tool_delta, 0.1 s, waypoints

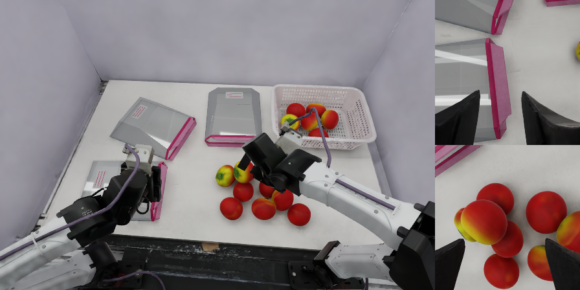R 111 694 388, 6 76 65, 86 29 -42, 91. L -205 674 352, 13 49 86, 99 1 -16, 46. Camera 838, -2 82 57, 100 3 0

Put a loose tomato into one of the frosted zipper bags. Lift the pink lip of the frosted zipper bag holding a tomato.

R485456499488492505500 L488510502520500520499
